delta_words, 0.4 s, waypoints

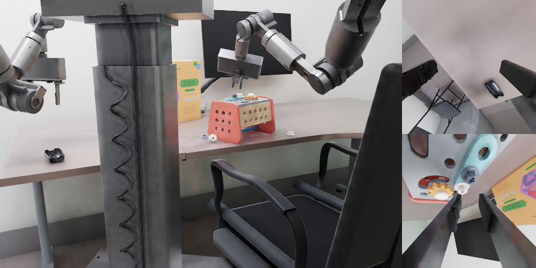R 148 153 1444, 1 71 71, -96 -20 21, 26. L -607 199 1342, -3 100 -2, 99 2 -13, 96. Camera 369, 0 24 97, 100 1 0

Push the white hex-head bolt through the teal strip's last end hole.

R left 38 up 4 near 52 cw 25 tipleft 23 close 1
